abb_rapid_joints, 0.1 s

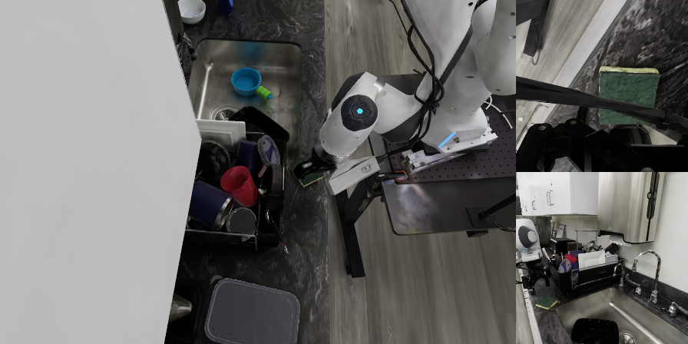R joints -12 10 30 -149 -38 154 117, 409 135 71, 8 -17 -98, 91 42 0, 87. Camera 598 572 926, -3 -46 -89, -100 7 0
MoveAbsJ [-12.0,9.9,30.5,-148.9,-37.9,153.7,116.9], vmax, fine, tool0;
g_MoveTo 87.5;

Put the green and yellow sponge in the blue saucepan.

MoveAbsJ [-9.8,16.2,26.0,-147.0,-46.1,156.4,123.5], vmax, fine, tool0;
